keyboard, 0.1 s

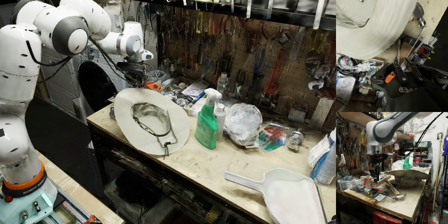R -162 610 1076, -1 100 -2, -94 0 34, 28. Camera 693, 0 58 82, 100 0 0

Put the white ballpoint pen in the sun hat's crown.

> f2 x1
